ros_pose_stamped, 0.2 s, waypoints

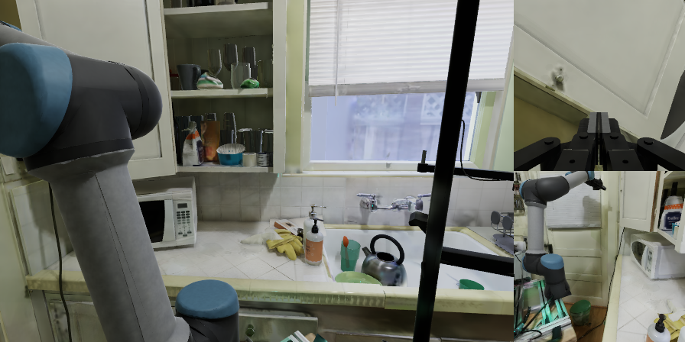R 525 311 653, 68 -55 -48, -70 -30 -65, 1. Camera -412 160 573, 81 -55 -22, -56 -83 -2
pose: {position: {x: 0.5246, y: 0.3112, z: 0.6526}, orientation: {x: -0.626, y: 0.589, z: -0.510, w: 0.039}}
gripper: {position: 0.0010}

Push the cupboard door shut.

pose: {position: {x: 0.5958, y: 0.3109, z: 0.6362}, orientation: {x: -0.475, y: 0.699, z: -0.523, w: 0.107}}
gripper: {position: 0.0003}
